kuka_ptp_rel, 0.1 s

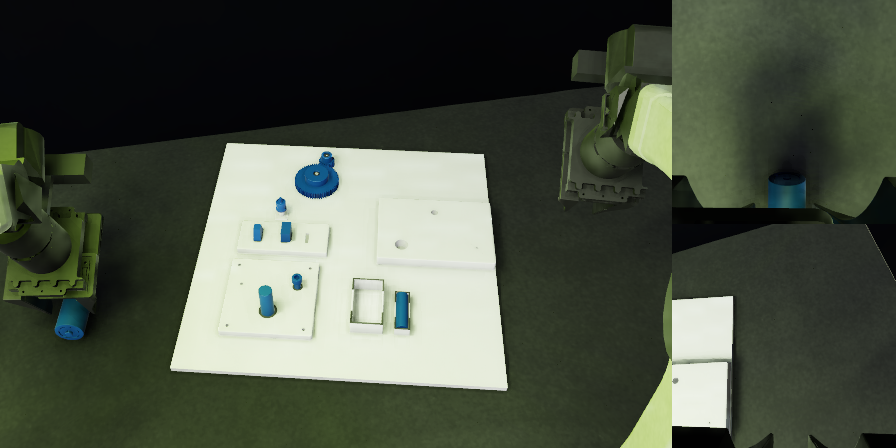R joints -19 94 69 -31 0 0, 369 -374 109, 53 -18 -83, -32 -95 0, 30. L joints -2 111 75 -32 3 7, 397 235 29, 37 -6 -93, -16 -99 0, 49. Camera -131 12 717, 65 -12 -75, -19 -98 0

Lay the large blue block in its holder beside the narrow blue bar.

R: GRIP(30.0)
L: PTP_REL {A1 -0.06, A2 0.08, A3 0.57, A4 -0.51, A5 -0.14, A6 0.12}
L: GRIP(49.4)
